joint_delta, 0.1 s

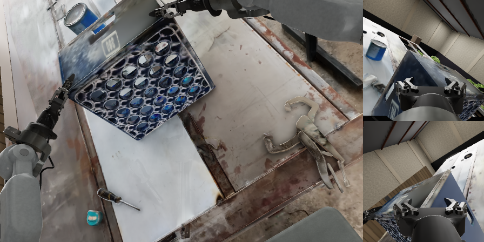R joints 47 49 -77 58 133 -22 -17, 826 -126 387, 73 67 -13, 51 -66 -55, 89. L joints 126 54 -82 -44 -139 25 31, 828 229 389, 76 -63 -15, -47 -70 53, 89. Camera 120 -111 863, 57 16 -81, -40 -81 -44

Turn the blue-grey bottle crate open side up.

R496507502511505511513500 L502503497484494491486500
